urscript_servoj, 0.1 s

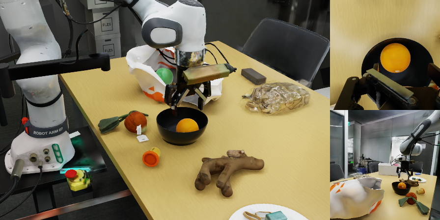R joints -16 -11 -7 -146 -2 137 -115, 406 -178 113, 0 0 -100, -100 -5 0, 88. Camera -56 -1102 695, 34 81 -49, 92 -38 0
servoj([-0.2853, -0.1927, -0.1265, -2.5444, -0.0400, 2.3862, -2.0049])
rq_move(0)

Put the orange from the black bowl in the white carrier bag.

servoj([-0.2839, -0.1775, -0.1255, -2.5405, -0.0380, 2.3938, -2.0116])
